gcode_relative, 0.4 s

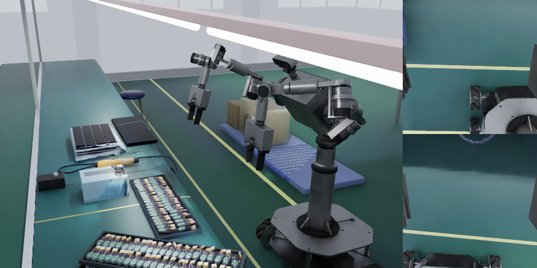R 766 -132 199, 28 4 -96, 4 -100 -3, 72. L 695 369 158, 8 -1 -100, 1 -100 1, 72. Base. Camera 1449 1655 820, -35 -87 -34, -93 38 0

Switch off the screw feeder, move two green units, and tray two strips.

T1 G91 G1 X4.3 Y4.2 Z1.7 A-0.7 B-0.2 C-0.2 S71.7
T2 G91 G1 X-0.3 Y-0.4 Z0.0 A0.0 B0.1 C-0.1 S71.7
